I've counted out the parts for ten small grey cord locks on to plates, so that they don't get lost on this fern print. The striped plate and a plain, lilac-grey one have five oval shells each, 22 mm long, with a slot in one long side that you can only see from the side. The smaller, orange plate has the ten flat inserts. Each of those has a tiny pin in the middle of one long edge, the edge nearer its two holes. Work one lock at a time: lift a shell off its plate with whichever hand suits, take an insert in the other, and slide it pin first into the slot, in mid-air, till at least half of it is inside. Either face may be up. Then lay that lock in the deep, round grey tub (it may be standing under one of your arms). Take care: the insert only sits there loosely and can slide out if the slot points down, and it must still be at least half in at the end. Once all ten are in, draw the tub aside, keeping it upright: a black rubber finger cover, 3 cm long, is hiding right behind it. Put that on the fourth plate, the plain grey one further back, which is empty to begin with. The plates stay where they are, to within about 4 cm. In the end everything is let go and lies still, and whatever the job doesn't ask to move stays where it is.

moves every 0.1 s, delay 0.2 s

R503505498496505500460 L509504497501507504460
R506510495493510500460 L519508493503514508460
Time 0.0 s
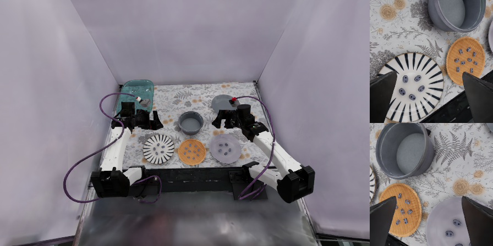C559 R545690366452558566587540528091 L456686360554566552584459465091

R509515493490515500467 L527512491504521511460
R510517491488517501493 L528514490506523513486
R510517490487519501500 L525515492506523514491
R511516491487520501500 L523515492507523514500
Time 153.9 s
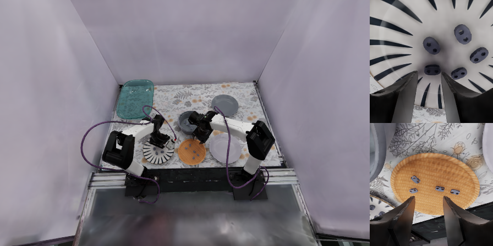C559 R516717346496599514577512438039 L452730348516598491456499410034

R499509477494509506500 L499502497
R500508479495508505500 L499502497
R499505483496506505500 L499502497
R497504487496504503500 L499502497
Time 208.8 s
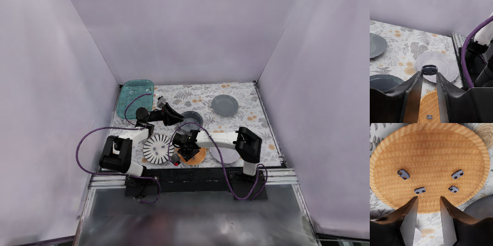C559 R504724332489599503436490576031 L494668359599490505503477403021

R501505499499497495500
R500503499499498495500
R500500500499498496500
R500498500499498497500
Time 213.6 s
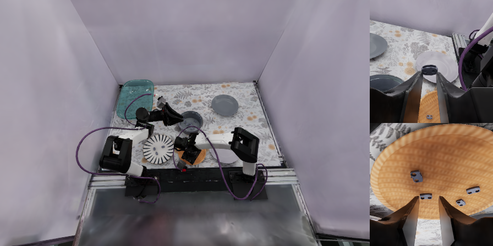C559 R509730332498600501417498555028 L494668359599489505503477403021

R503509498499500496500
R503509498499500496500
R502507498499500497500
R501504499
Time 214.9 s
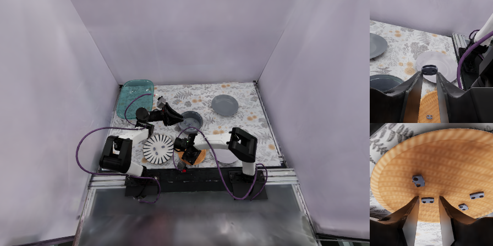C559 R509732331501600501416500555028 L494668359599489505503477403021

R499500498
R499501498499500500500
R499502498
R499501497
R499501498
R499501498
R499501498
R499501498
R499501498
R499501498
R499502498
R499501498498500500473
R499501498499500500473
R498501498499500501484
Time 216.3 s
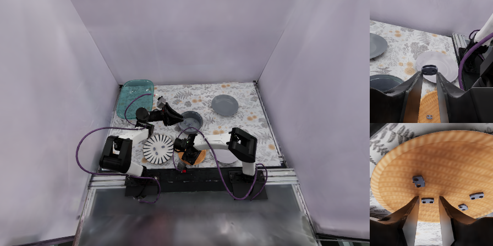C559 R509732331501600501416500554028 L494668359599489505503477403021

R498501498498500501486
R498501498498500501486
R498501498498500501486
R498498498
R497496499499500502490
R497496499
R497496498
R497496499
R497496499
R497496498
R497496498
R497497498
R497497499
R497497499
R498497499
R498497499
R498497499
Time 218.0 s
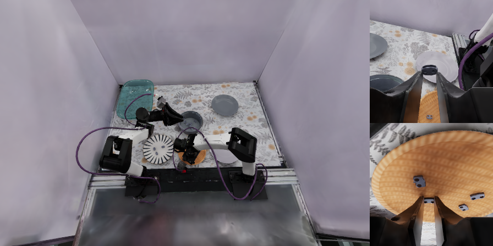C559 R509732331501600501416501554015 L494668359599489505503477403021

R498497499
R499497500
R499497501
R500497502
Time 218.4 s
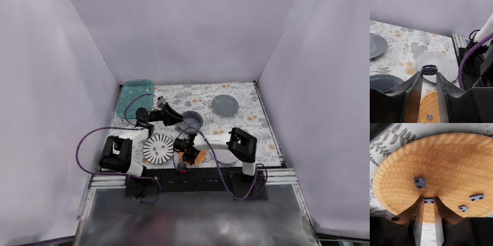C559 R509732331501600500416501554015 L494668359599489505503477403021

R500497502
R500498503
R501497503
R501498504
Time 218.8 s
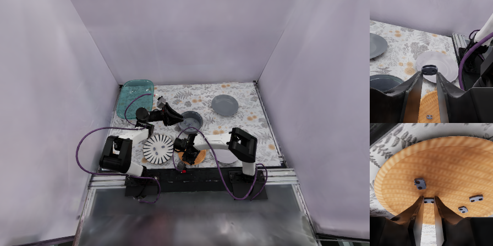C559 R509732330500600499416501554015 L494668359599489505503477403021

R501498503
R501499503
R501499503
R501500503
R501500503
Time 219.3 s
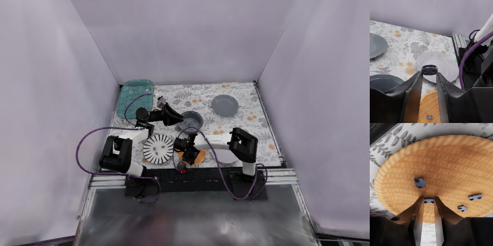C559 R508732330499600499416500554015 L494668359599489505503477403021

R501500502
hold
hold
hold
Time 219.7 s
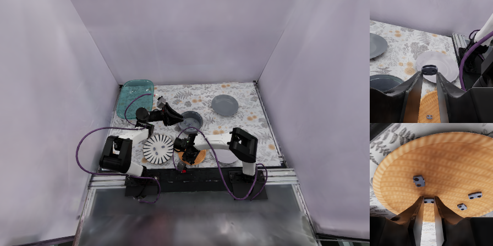C559 R509731331500600500416500554015 L494668359599489505503477403021

hold
R500489501496504505490 L501503499
R500478502492508510490 L503506498
R500471502488511515490 L504509496
R501469504485514518490 L505509496
R501473502482515518490 L506509496
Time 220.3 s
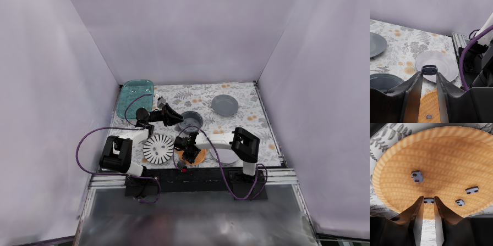C559 R508728332494600499417496556015 L494669359599490506503476403021

R502479498480514518490 L506509496
R502481497479514518490 L507510496
R502481496479514519490 L506510496
R501481496478514519490 L507510496
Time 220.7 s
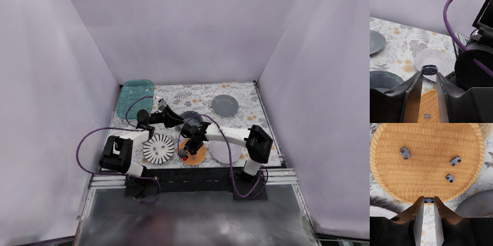C559 R508717336475596490428488569015 L495672358599490507504475403021

R500481496478514520490 L506511497
R497481497478514521490 L507511497
R497480498478514522490 L507512497
R495478499479513523490 L508513497
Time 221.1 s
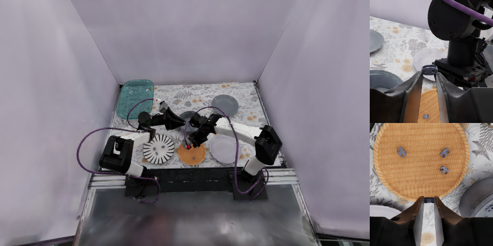C559 R510710339456588481442488580015 L496674356599489507504476403021

R494476500479513524490 L508514498
R493475501479513524490 L508514498
R493474502479513524490 L508513498
R493473503479512525490 L508513497
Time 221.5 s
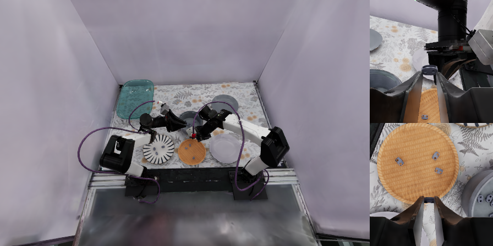C559 R511703342437575478458491590015 L498676355599489506504476403021

R493473503480512525490 L508513497
R493472504480512525490 L508513497
R493470505480512526490 L508513497
R493468506481512526490 L508512497
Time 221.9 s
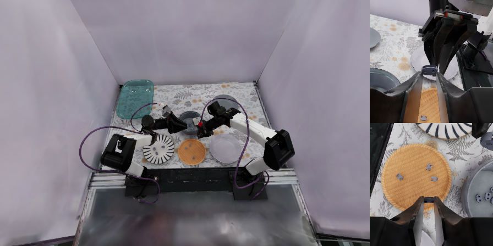C559 R512696345421557479474499597015 L499679353599489507504476403021

R494467508481511526490 L509512497
R494466509482511526490 L509512497
R494465511483511526490 L509512497
R494473507487506520490 L507509499
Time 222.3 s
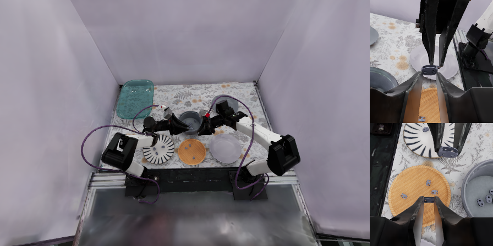C559 R512689348408537486490511599015 L501682352599489507504475403021

R494472507490505518490 L506509499
R494473507493503516490 L506509498
R497480506493503513490 L506509497
R495486504496501509490 L507510496
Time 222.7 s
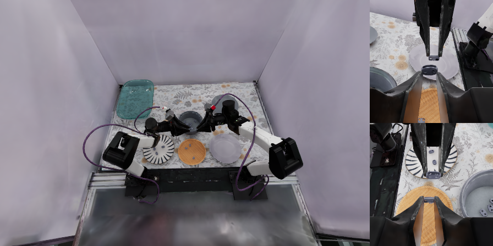C559 R510682351402519494498523597015 L503684352599489507504476403021

R493492503498500506490 L507509497
R493499502498499503490 L507509498
R493506501498499502490 L507509498
R493512500 L506508498
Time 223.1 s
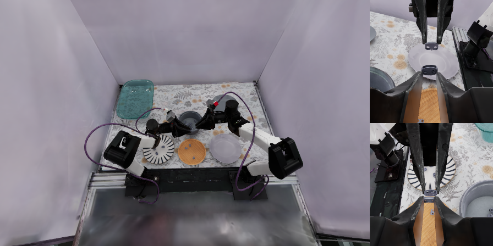C559 R509677353401510497499525597015 L504685351599490507504476403021

R491515499 L506508497
R492516498 L505508497
R494515499 L505507498
R496513501 L504505499
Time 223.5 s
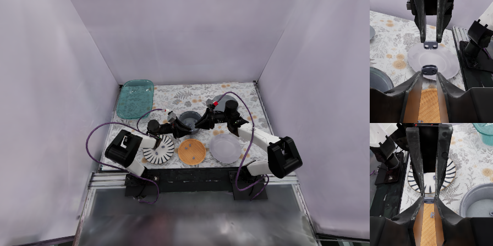C559 R508677353400509496499525597015 L505686350599490507504476403021

R497511501 L503504499
R497512500 L503504499
R497512500 L503504499
R497511499 L502504499
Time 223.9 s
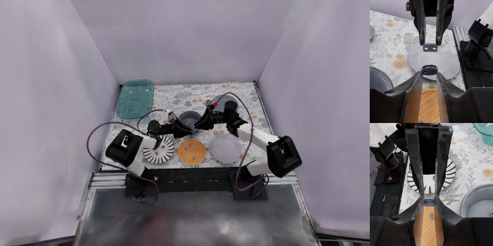C559 R507677353400509497499525597015 L506687350599490507505476403021

R498506500 L501502499
hold
hold
hold
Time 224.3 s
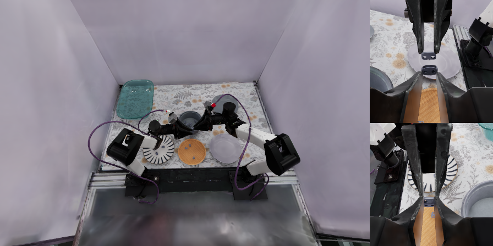C559 R506681353401509496499528596015 L506688350599490507504477403021

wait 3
R500502499
R499503499
R499505499
R499506498
R500506498
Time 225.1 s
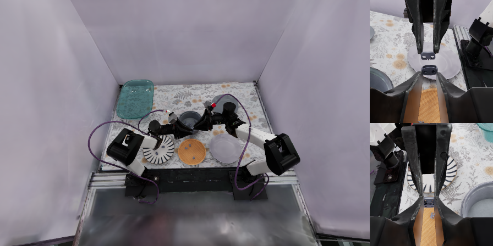C559 R506681353400509496498527596015 L506688350599490507504477403021

R500505498
R499504499
R499505499
R499505498
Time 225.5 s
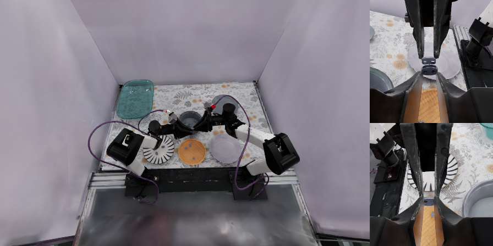C559 R506682352401509496498528596015 L506688350599490507504477403021

R499505498
R499505498
R499505498
R500505498
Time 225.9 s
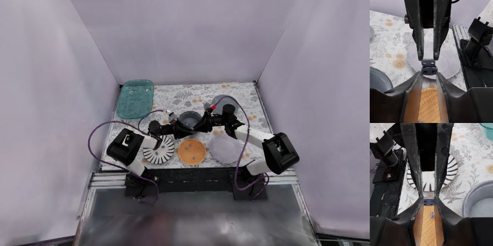C559 R506683352400508496498526596015 L506688350599490506504477403021

R500505498
R500505498
R499505498
R499505498
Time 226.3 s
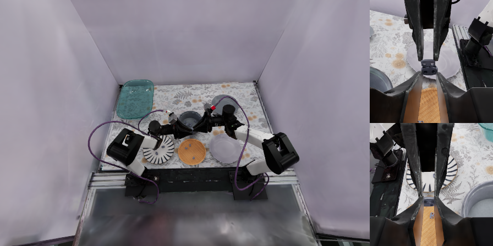C559 R506683352400508496498525597015 L506688350599490506504477403021

R499503500499499499490
hold
hold
hold
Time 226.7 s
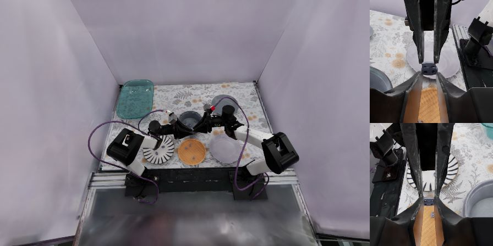C559 R506684351400509496498526596015 L506688350599490506504477403021

L500498501
L500498501
L500498501
L500498501
L500497501
L500497501
L500497501
L500497501
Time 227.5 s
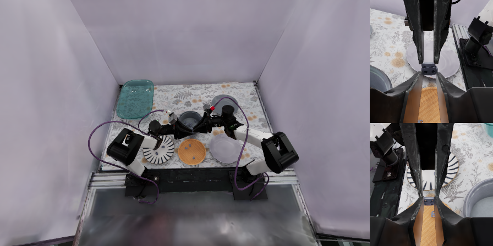C559 R506685351401509495498528596015 L506689350599491506504476403021

L500497501
L501497501
R500498500501500501514 L501497501
R500498500501500501513 L500497501
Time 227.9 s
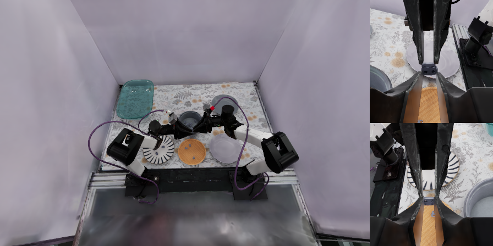C559 R506685351401509495498528596015 L506689350599491506504476403021

R501497500501500501512 L500497501
R503495501
R516493497506496498500 L495513506494496506490
R529491494509493495500 L489524512489492511490
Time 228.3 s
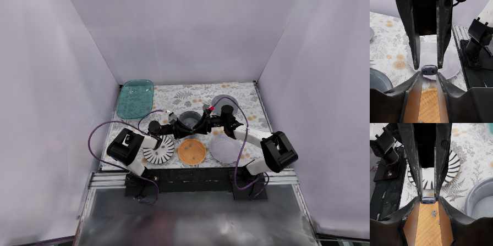C559 R505686351401510495498529596027 L506688350599489506504478402021

R535493486514488491500 L484528521487486515490
R537494480518485490500 L481530528486481517490
R534503472518482488500 L482525534488477517490
R533514466516481486500 L485520537490476518490
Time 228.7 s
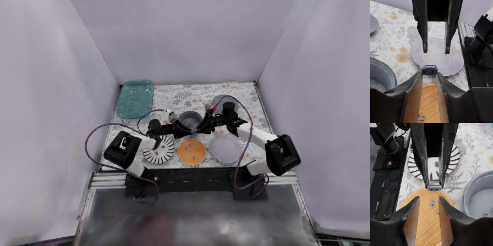C559 R511685351402517490494522597027 L504691352599496513512473404021

R533520463514481485500 L488516538491475518490
R532521463514481485500 L490514537491475518490
R530522467515483484500 L492515534490476518490
R528519470516483484500 L494516531490477518490
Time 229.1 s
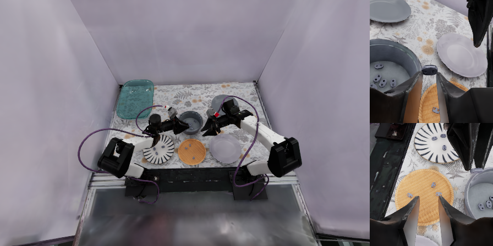C559 R518686344408532477478505597027 L501692364593510536537470412021

R523516474517483484500 L495516530490477518490
R519514477518482485500 L494515529491477518490
R514514480519482485500 L495519528490477518490
R512512484519483485500 L494524528489477518490
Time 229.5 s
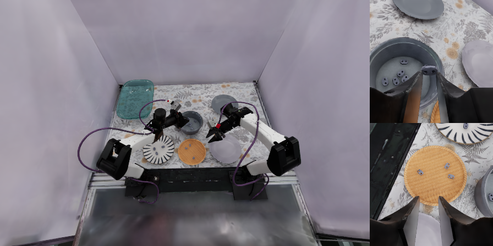C559 R525692337417547469464498593027 L501691373582522553557471423021

R508510489520484486500 L494530527489477518490
R505509493520485486500 L493531525488476517490
R502510497520486486500 L493532522488476516490
R499510500521486486500 L493532520488476515490
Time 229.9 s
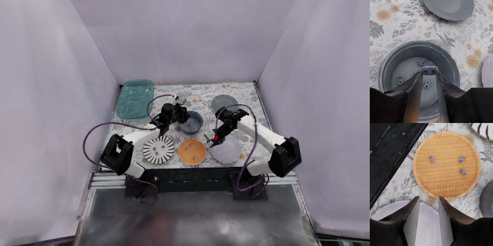C559 R526698330434565463443489581027 L502693383563538568577478440021

R496509504521486486500 L492534517489476515490
R493510508521487486500 L492536515489475515490
R489511512521487487500 L493537511489476515490
R487513514520488487500 L493536510489476515490
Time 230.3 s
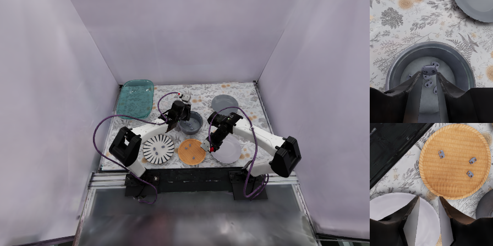C559 R525702327452580464427486567027 L503700390542550576590486459021

R484512516521487487500 L501533511492480511490
R482510517521487487500 L508530513495484508490
R483509517521488489500 L506536508495490506490
R486508517519490490500 L501539503495494505490
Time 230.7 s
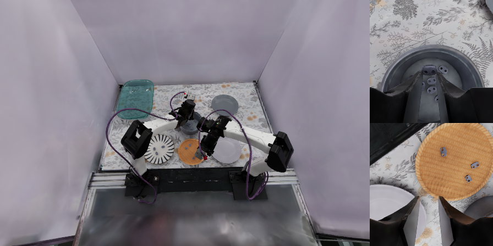C559 R522706327468590470416487553027 L504706394523559578597494476020

R489505516517492492500 L496539499495496504490
R493501515512496496500 L497527499497497503490
R492501513512495496500 L496525499497498502490
R493501511512494495500 L495525498497498502490
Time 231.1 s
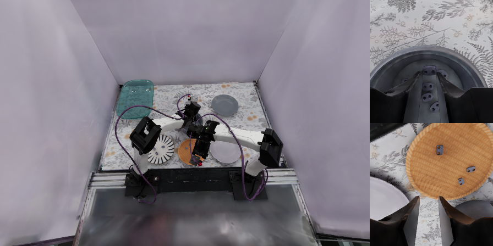C559 R516711328484597482408491537027 L507716396515562577598498482020

R491502509513492494500 L494527498497498502490
R493502509511494495500 L494527496496498503490
R497501509509496497500 L493527495496498503490
R498501508508497498500 L492526495496498503490
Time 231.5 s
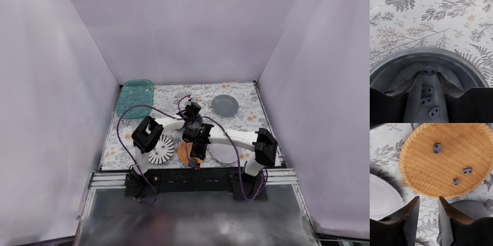C559 R514713329491599490404495529027 L508719397514562577599498483020

R498502506508497498500 L492525495496499503490
R498503505507498498500 L492524495496499503490
R499504504506498498500 L492525495496499503490
R501505505506498498500 L491525495496499503490
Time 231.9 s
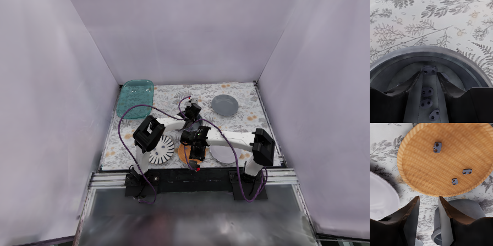C559 R513714329495600496403496524027 L508721397514563577599499483020

R502504504505499498500 L491523494496499503490
R503503504504500499500 L491521494496499503490
R504503504 L492519495496499503490
R505503504 L492518495496499503490
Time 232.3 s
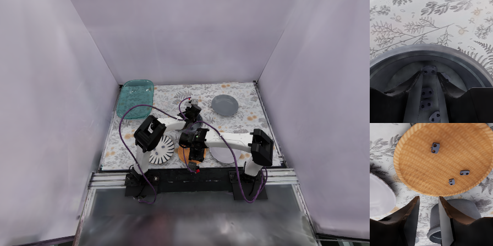C559 R512714330496600499402497521027 L508723397514563576599499483020

R505503504 L492518495496499503490
R505503503 L492516495497499503490
R505503503 L493511497498499502490
R505502502 L496504499
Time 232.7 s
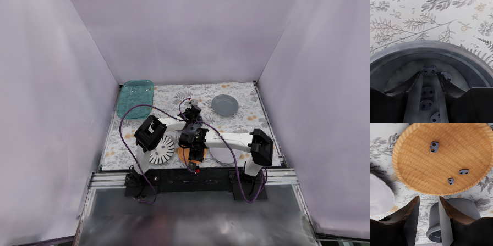C559 R512714330496600501402496521027 L507726396513565575599500483020

R503500501 L498500501
R501499501 L499498502
L499499502
L499499501
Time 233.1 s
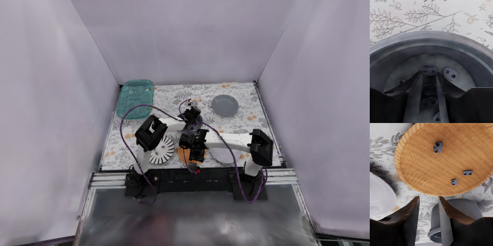C559 R513716330498600501402498521027 L506728395512566574599501483021

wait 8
L501499500500500500514
L501499500500500500509
L501498500500500500508
L501497500
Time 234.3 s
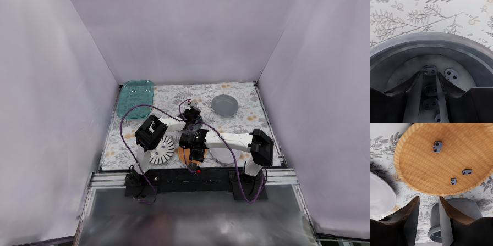C559 R513715330497600502402497521027 L505728395511566575599501484026

L497493494497499501500
L493489489494499503500
L490476482491498503500
L491460478490497502500
